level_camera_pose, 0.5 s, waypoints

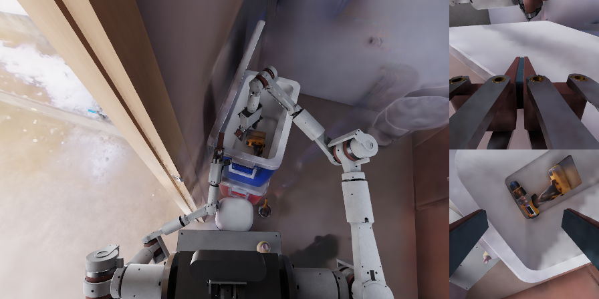R 86 881 533, -2 100 4, 74 -1 68, 78. L -28 819 485, 14 -54 83, 17 84 52, 0. Camera 1716, -2 89 46, 100 2 0
R521720383498600504574499568078 L493705371514446583517584552000

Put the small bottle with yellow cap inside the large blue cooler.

R521724355500600505503495600078
